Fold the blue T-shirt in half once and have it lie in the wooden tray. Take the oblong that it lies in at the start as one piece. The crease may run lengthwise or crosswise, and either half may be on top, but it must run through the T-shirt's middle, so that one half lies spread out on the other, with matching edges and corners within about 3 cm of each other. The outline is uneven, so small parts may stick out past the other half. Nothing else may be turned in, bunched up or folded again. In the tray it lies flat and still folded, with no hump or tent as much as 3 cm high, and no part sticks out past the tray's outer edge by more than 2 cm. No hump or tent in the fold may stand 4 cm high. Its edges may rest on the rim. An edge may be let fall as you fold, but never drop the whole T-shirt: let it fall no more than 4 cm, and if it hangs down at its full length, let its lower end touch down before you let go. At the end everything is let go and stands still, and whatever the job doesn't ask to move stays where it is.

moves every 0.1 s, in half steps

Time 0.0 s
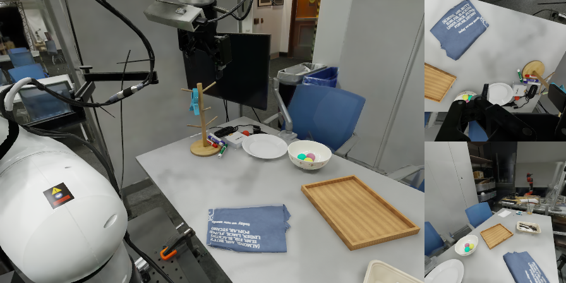C529 R493535402500596528427481565088e423467286

R514526496497496499471
R527552489497494499471
R528552491497494499473
R537564487496492498483
R543568485495488496492
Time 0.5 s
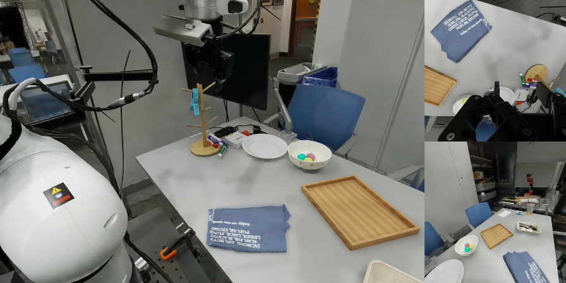C529 R496543401499596526425482564059e425466288

R551578483495486496500
R543558485495490496500
R545562484495490496500
R545564484494488494500
R551576483494488494500
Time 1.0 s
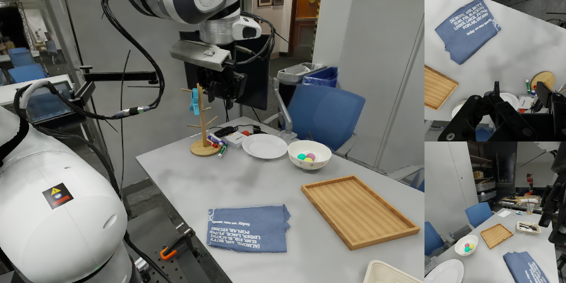C529 R502556399498597523421484560059e430464293

R540558485497490495500
R543562485495490496500
R547566483494488494500
R552574480494486494500
R542558484495490496500
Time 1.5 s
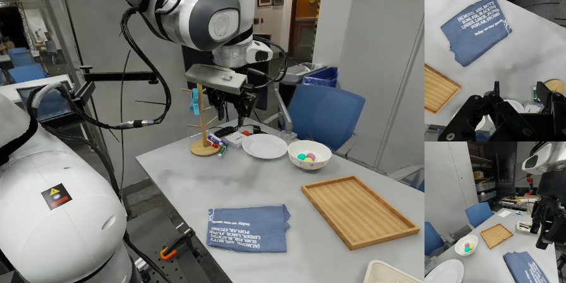C529 R508568396497598520418486556059e436462299

R545562484495490496500
R548566485495488496500
R551576483494486494500
R542560484495490496500
R542564484495490496500
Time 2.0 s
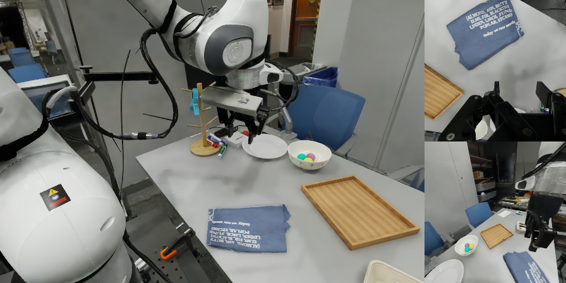C529 R514580394497598517416488552059e443462305

R547566483494488494500
R553576482494486494500
R543558485495488496500
R543564485495488496500
R549566487495488496500
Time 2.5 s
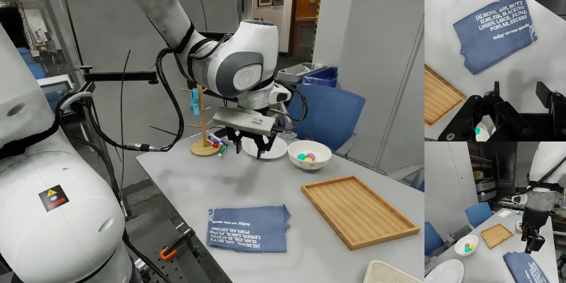C529 R520593391497599514412491547059e452463313

R556574487494486494500
R547556490495490496500
R549562491493488497500
R552566492493488497500
R560574489495486496500
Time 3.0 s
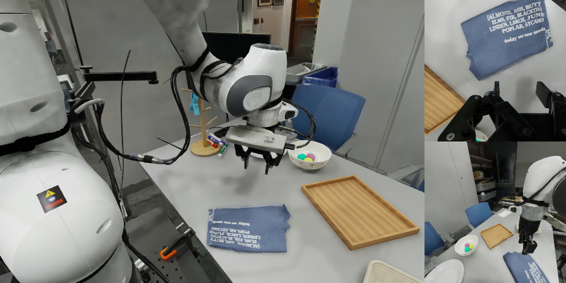C529 R525604388497599511410493543059e460465321

R550558493495490496500
R552564492495488496500
R554568490495488496500
R560576489495486496500
R549560491495488496500
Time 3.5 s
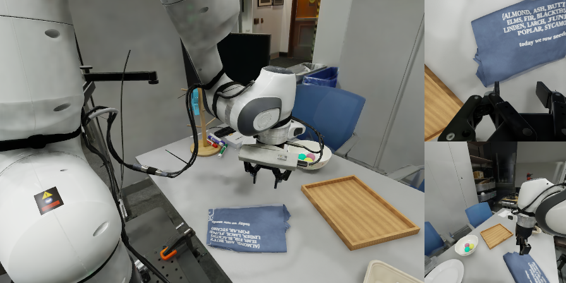C529 R533618385498600508408495538059e471470329

R552564492495488496500
R554568490495488496500
R558578490493486497500
R549560491495488496500
R552564492495488496500
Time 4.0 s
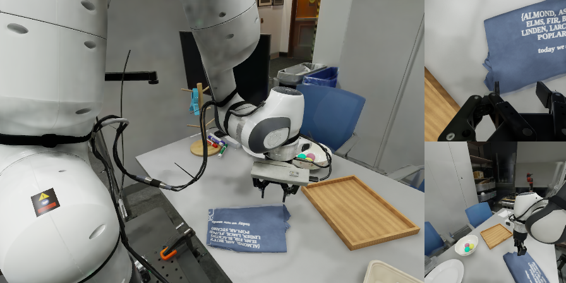C529 R539630383498600504406497533059e480477336

R550564493495488496500
R550562493495488496500
R548558492496490498500
R542544494498490497500
R538536496498492497500
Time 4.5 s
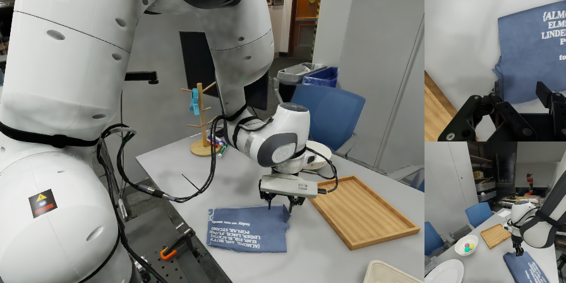C529 R544641381498600501404498529059e488484341

R534528497498492497500
R532524498498492497500
R529520497498492497500
R527520497499494496500
R527518497501494497500
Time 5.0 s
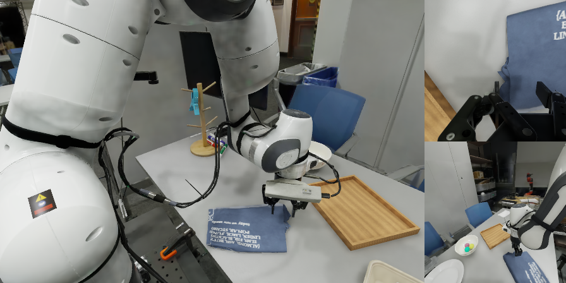C529 R546645381499600500404499527059e490488343

R526518495501494497500
R527516497499494498500
R523512499499494498500
R520506501
R516502502
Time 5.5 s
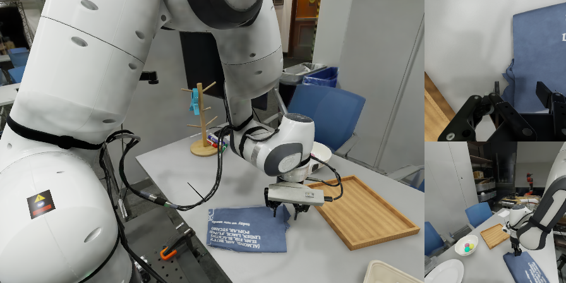C529 R548647380499600500403499525059e492490344

R514500500
R513498498
R513498498
R511500498
R508500497
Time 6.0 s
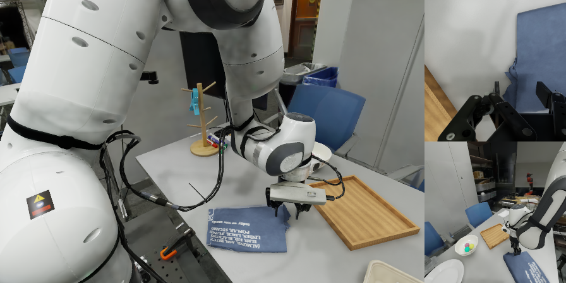C529 R549647380499600500403500524059e493490343

R503502498
hold
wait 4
R497504499
R496510498
R496512498
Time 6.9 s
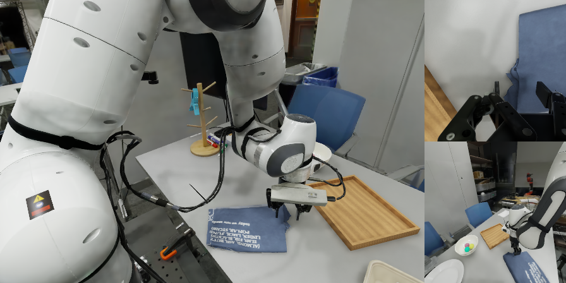C529 R550648380499600500403499523059e493491344

R496516498
R496518498
R499516498
R501518502
R502518503
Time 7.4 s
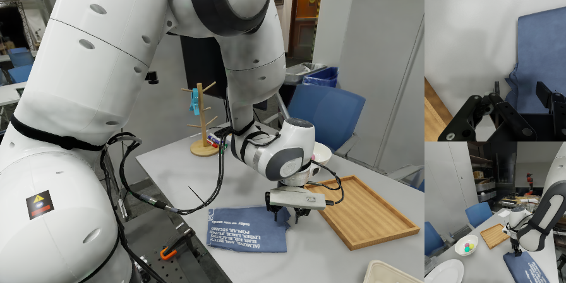C529 R549651379499600499403499523059e494492344

R502518503
R502518503
R502520503
R503518505
R502518506
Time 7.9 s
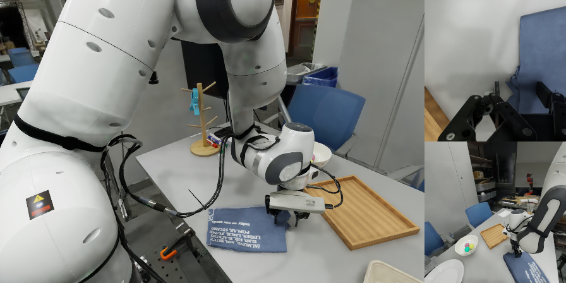C529 R549654379499600498403499523059e496494345

R502520506
R502518506
R502520506
R502526506
R502530506
R500500500500500500500
hold
R500498500
hold
R499500498500500500460
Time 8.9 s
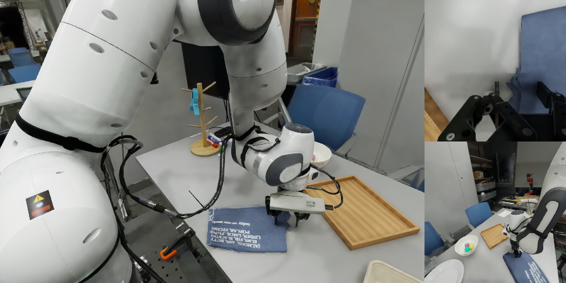C529 R549655379499600498403499523058e496495346

R499502498500500500460
R499502498500500500460
R495506496498500501460
R494508494498500501461
R491512494499500503470
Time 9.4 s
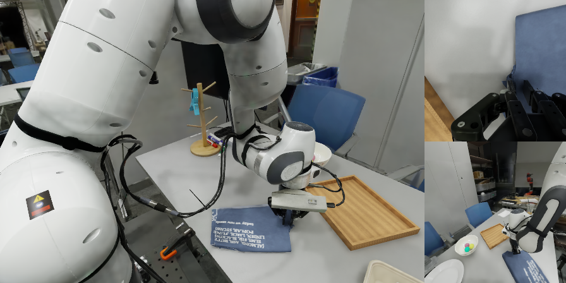C529 R550653379500600499403500523016e496495345

R487514494499500503479
R485514496499500503488
R485512496499500503491
R486512497499500503491
R486512497499500503491
R485484496506500501491
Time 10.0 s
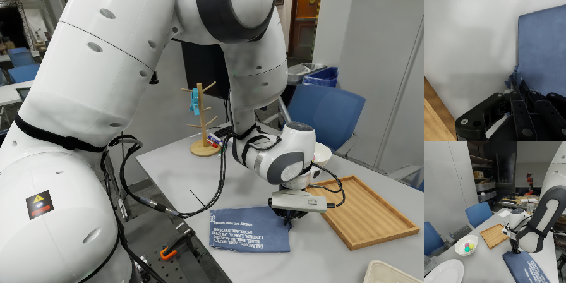C529 R550653379500600499403500523009e496495345

R483456497514500500491
R477416494525496498491
R471378493535492495491
R456356488537486494491
R444350482536482493491
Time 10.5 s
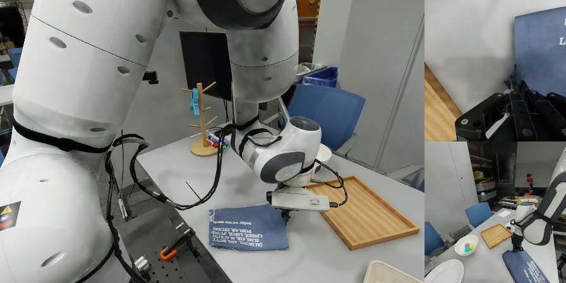C529 R547642381499599516401497517009e496487331

R418368475529476493491
R399388471523472492491
R388418469514470493491
R388442467509470492491
R404462465503474493491
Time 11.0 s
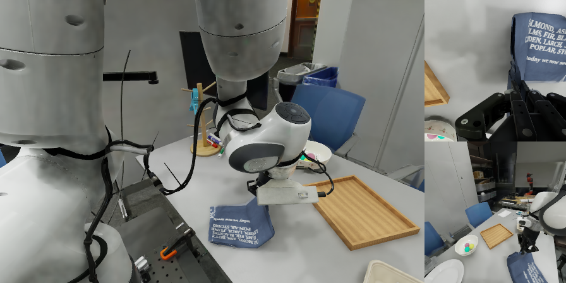C529 R530626380495595531400496497009e488475313

R407480466498474494491
R410494466493472493491
R417502469493474493491
R417514469487476492491
R418526468484478491491
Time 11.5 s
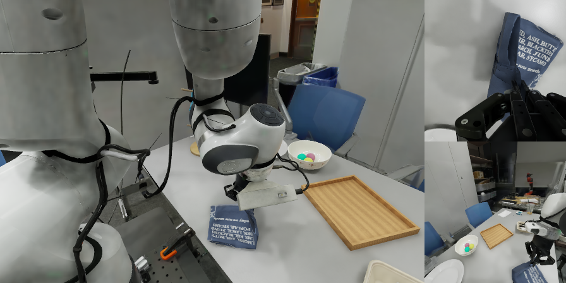C529 R512627378490595529402496479009e484472311

R425530471483478490491
R433542472479478487491
R442550471476482485491
R454548475478486486491
R467544486481490486491
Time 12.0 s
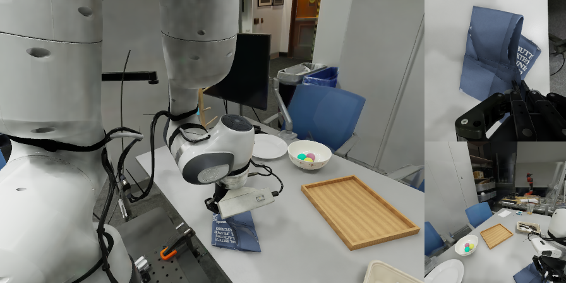C529 R499636375489598518406496466009e483474323

R476540492484494487491
R486538493485498488491
R493528497491500489491
R501524502492502491491
R508520502494504492491
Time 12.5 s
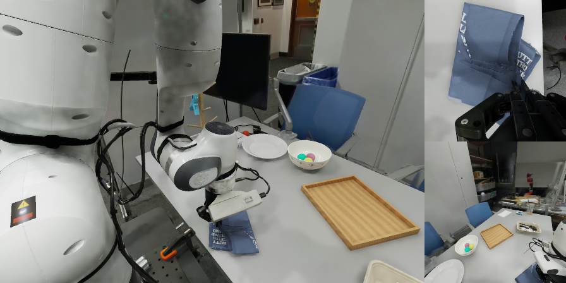C529 R493644374493599508408497460009e480477337

R511518502496506493491
R509516503496506493491
R509516503496506493491
R508516504496506493491
R508514504496508493491
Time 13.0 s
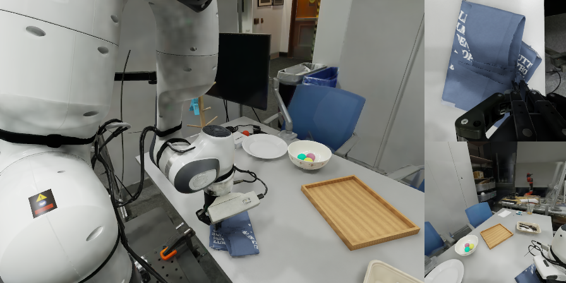C529 R493647374494600504409497458009e479480342

R509510503498508494491
R511506505498508494491
R512502504499508496491
R512502504499508496491
R511500505499510496491
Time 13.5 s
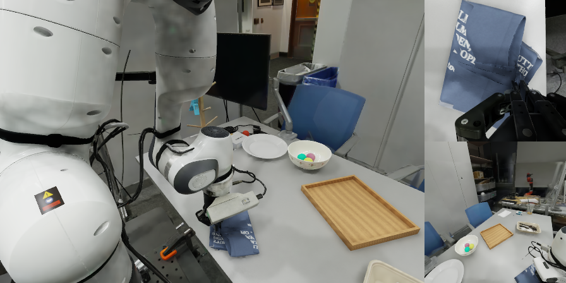C529 R493648374495600503409497459009e479480344

R509500503499510496491
R508500502501508497491
R506500501
R504500499
hold
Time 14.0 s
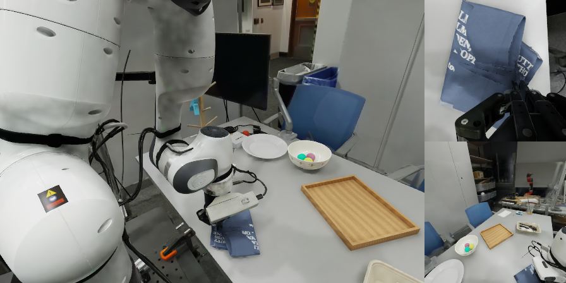C529 R494648374497600503408499462009e478481345

hold
hold
hold
R502500499500500500522
R502500499500500500522
R502500499500500500521
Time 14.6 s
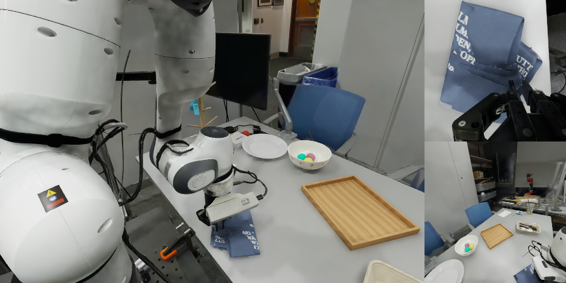C529 R494648374497600503407499462017e478481345

R500498500500498500513
R499496503500498500505
R499496503
R498496501
R498496501
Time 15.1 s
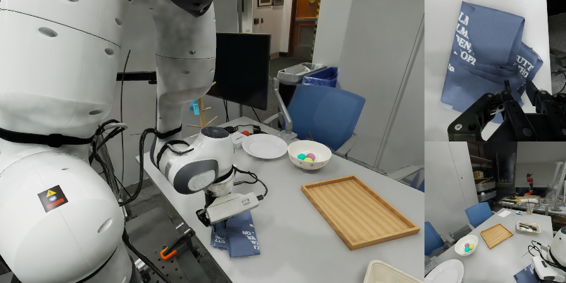C529 R494649374497600503407499463030e478481345

R498496501
R498496501
R497496499
R497496499
R498478501500502500529
R499460503500504500529
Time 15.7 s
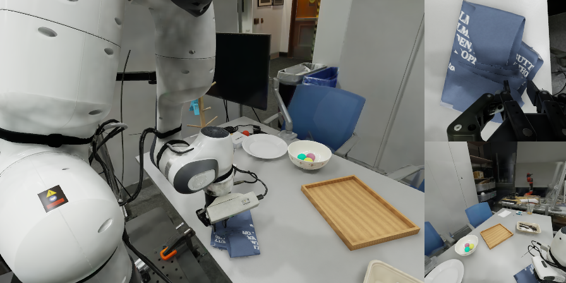C529 R494648374497600503407499462032e478481345

R502460506500516500527
R503462508498530501518
R502472511497544502509
R503482515497552502500
R506488520498556504500
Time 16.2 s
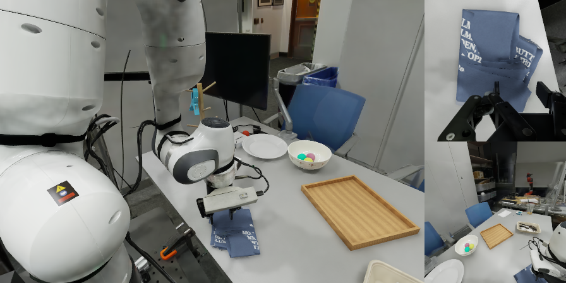C529 R496643377499600504402500481059e472477344

R508492523498558504500
R511496524498558504500
R511496524498560504500
R510498525498560504500
R510498525498560504500
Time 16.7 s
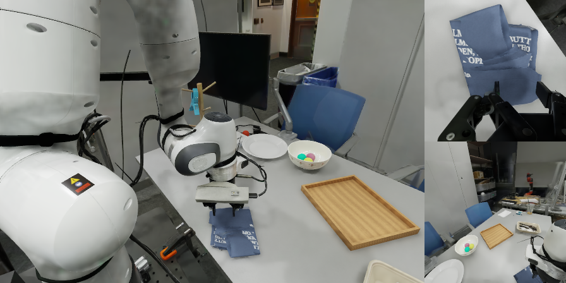C529 R499642382500600504401499516059e468477347

R511500524498560504500
R511502524498560504500
R513504523497560502500
R513508523497560502500
R514514522495560503500
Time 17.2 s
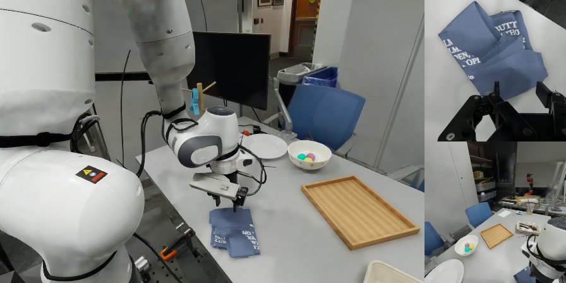C529 R502640387501600504411499547059e464477349

R514520522495560503500
R516526520495562503500
R518528519495562503500
R518530519495560503500
R519530521495560503500
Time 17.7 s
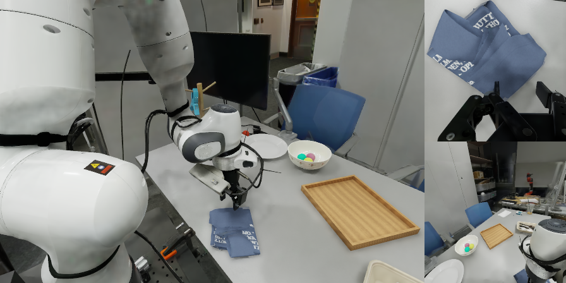C529 R504641392501600503434498575059e461480353

R519530521495560503500
R519530521495560503500
R519530521494560502500
R519530518494558502500
R515528512496544501500
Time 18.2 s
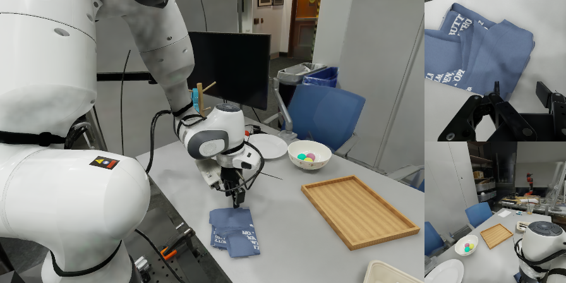C529 R507643397501600502466498594059e459483358

R513526508496540501500
R512526507497538502500
R512524507495540503500
R509522503495532503500
R512522504495532503500
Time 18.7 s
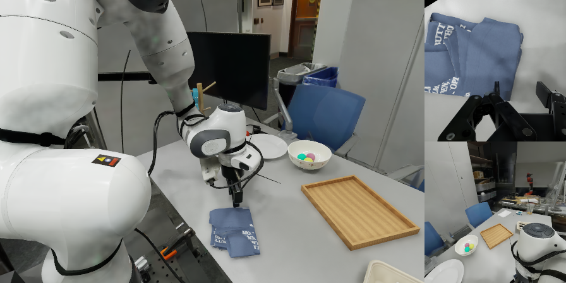C529 R509645400501600502486498599059e457486361

R511522505496534501500
R508522502496526501500
R506520498496518501500
R503520493497512502500
R503518491497508502500
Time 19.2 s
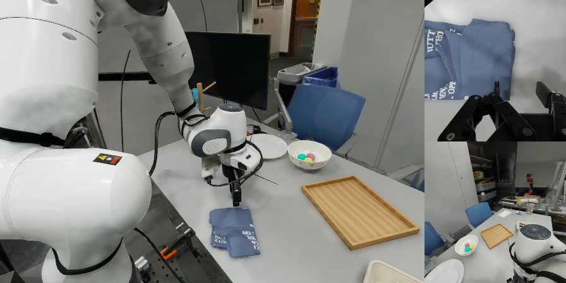C529 R509645401501600501496499600059e456487363

R503516491497508502500
R503516491497506502500
R504514492497506502500
R504510495
R502506499
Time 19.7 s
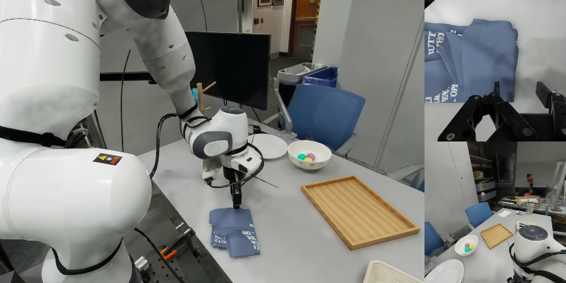C529 R510647400500600500498500600059e457488364

hold
hold
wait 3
R498502497
R496508493
R496510491500502500500
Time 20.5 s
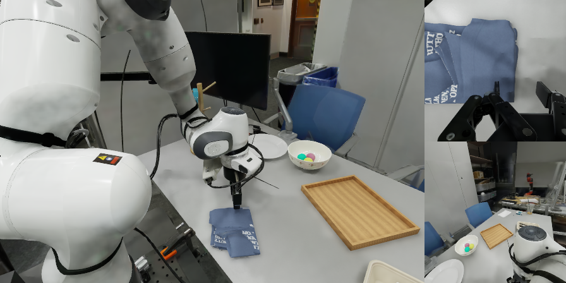C529 R510648400500600500500500600059e457489365

R495514489
R494518487
R495516489500500500500
R498518489
R501520494
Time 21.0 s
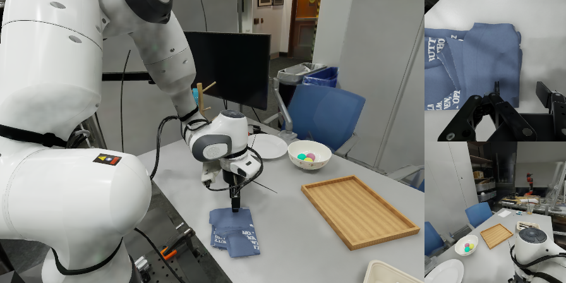C529 R509650398499600499502501600059e457490366

R502520496
R506520498
R508522502502496496500
R511520502502496496500
R511522502502496496500
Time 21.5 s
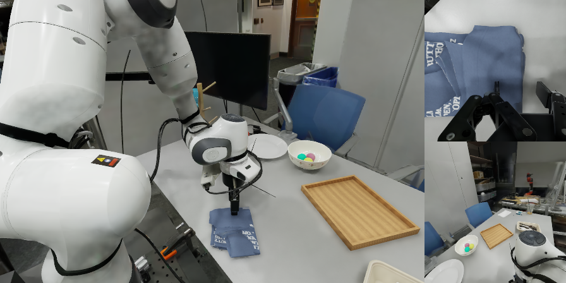C529 R508653398498600498503502600059e458492367

R511524502504494495500
R511522502504494495500
R500500500500500500500
R500500500
R499498498
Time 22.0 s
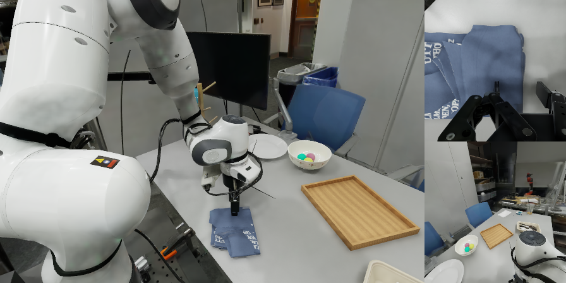C529 R508653398498600499504501600059e459492367

hold
R499500498500498500460
R499502498500498500460
R497502499500498500460
R496506498500498500460
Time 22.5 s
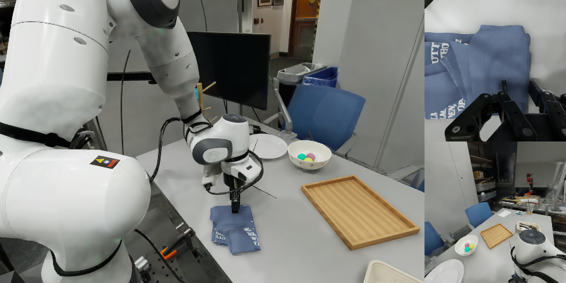C529 R509653398498600500505500600039e459492367

R493508497498498501461
R492512491497498499470
R490514485496498501479
R489516483496498501488
R490514485496498501490
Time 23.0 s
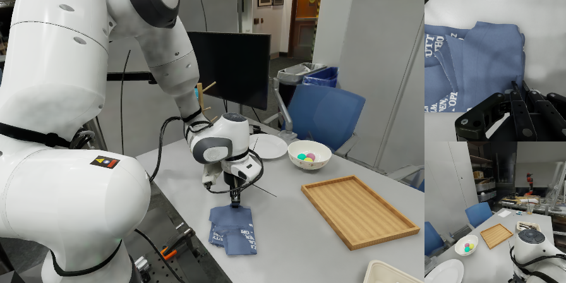C529 R509652400498600501505499600009e459491366

R490514485496498501491
R491512487496498501491
R491482482
R491450480
R497406473
R503366472
R520342465
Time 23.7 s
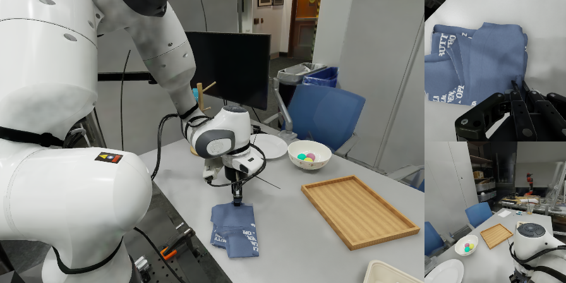C529 R511646397499600497504503600009e456488364

R530336456507500503491
R543342445508500504491
R548350439506500506490
R558368442506496506490
R564386452506490506490
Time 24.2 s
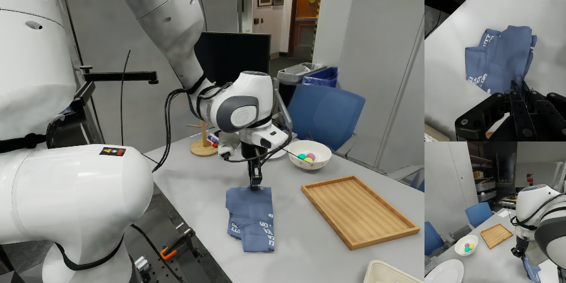C529 R524621387500600496503504600009e455473344

R566410463508486504490
R570428472507484503490
R578438476504480502490
R560454486503482501490
R566454487502482499490
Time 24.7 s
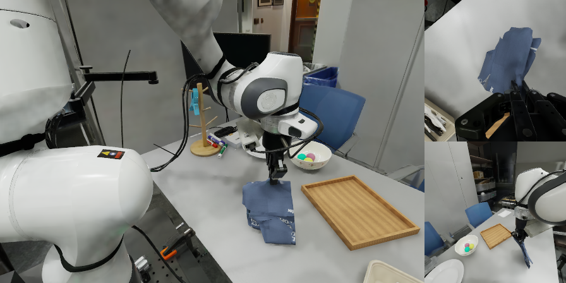C529 R537609380498600498497502600009e460469335

R572452485502480499490
R585448479502478499490
R571456481502482499490
R578458479499482498490
R583458480499482498490
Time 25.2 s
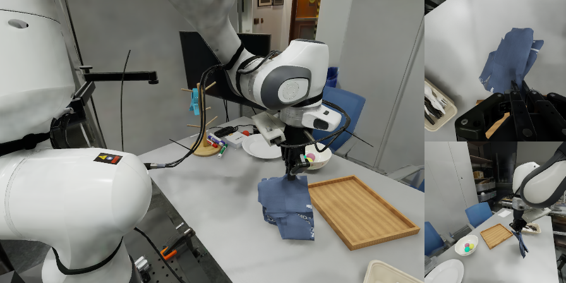C529 R548603376498600499489501599009e463469334

R592456479498480497490
R604464486498482497490
R608472495499486498490
R609482504500490500490
R612490512500492500490
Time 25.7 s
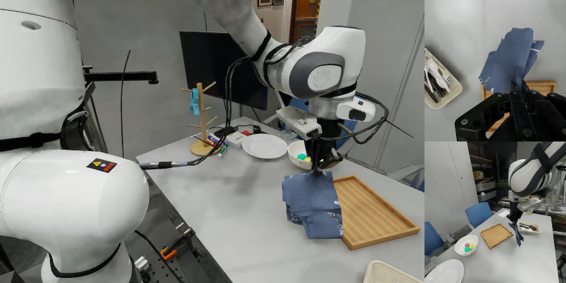C529 R564598373499600498483501599009e468473339

R615494517499492498490
R616496519499494498490
R589496517500494500490
R590496516502494499490
R596494517502494499490
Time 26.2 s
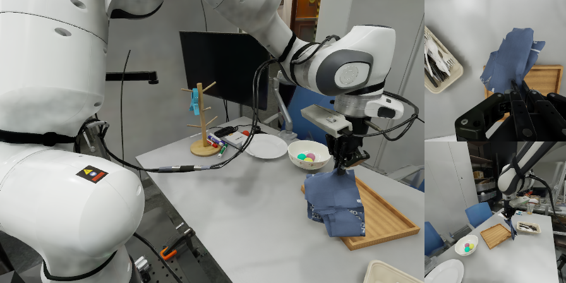C529 R580599374499600497482503598009e476481347

R608490517503494501490
R587490514503494501490
R592492515502494499490
R597496519503494498490
R607496522503494498490
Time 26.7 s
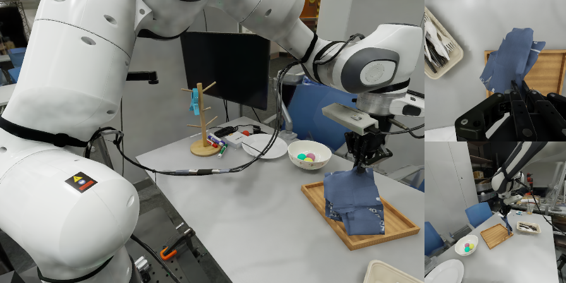C529 R592599375499600497482503598009e485489350

R587496519504496499490
R589504522
R594510529503494501490
R596512532503494498490
R584526550503494498490
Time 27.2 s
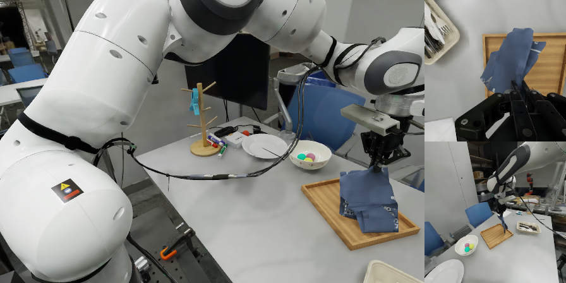C529 R606602378499600497482503598009e495500352

R565538565
R546528558
R531530564502498496490
R521532568503500493490
R517532568504502492490
